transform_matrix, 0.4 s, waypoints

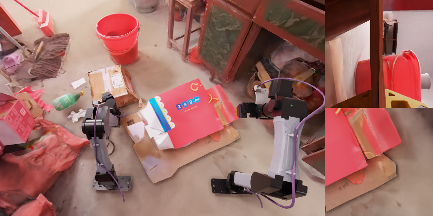R 274 -354 318, 47 0 -88, 0 -100 0, 93. L 514 427 118, 84 55 -2, 3 0 100, 3. Camera -115 21 966, 53 3 -85, 3 -100 -2
right matrix: 0.885 0.002 0.466 0.274 0.003 -1.000 -0.001 -0.354 0.466 0.003 -0.885 0.318; gripper: 0.093
left matrix: -0.549 0.026 0.836 0.514 0.836 -0.001 0.549 0.427 0.015 1.000 -0.021 0.118; gripper: 0.003

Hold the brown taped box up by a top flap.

left matrix: -0.549 -0.004 0.836 0.507 0.836 -0.012 0.549 0.425 0.008 1.000 0.010 0.243; gripper: 0.000
